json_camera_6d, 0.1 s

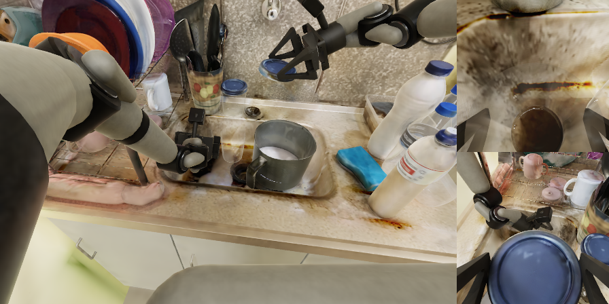R 111 -195 504, -89 36 29, -8 -73 67, 84. L -86 -33 733, 12 -20 97, 99 13 -9, 87. Base. Camera 462, 1 -70 -72
{"right": {"position": [0.111, -0.195, 0.504], "rotation": [-0.453, -0.575, -0.681, -0.081, -0.734, 0.674], "gripper": 0.084}, "left": {"position": [-0.086, -0.033, 0.733], "rotation": [0.104, -0.971, -0.217, 0.988, 0.127, -0.092], "gripper": 0.087}, "base": [0.000, 0.000, 0.000]}

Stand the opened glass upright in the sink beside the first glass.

{"right": {"position": [0.111, -0.196, 0.505], "rotation": [-0.454, -0.574, -0.681, -0.080, -0.735, 0.673], "gripper": 0.068}, "left": {"position": [-0.086, -0.033, 0.733], "rotation": [0.105, -0.971, -0.216, 0.988, 0.127, -0.093], "gripper": 0.090}, "base": [0.000, 0.000, 0.001]}
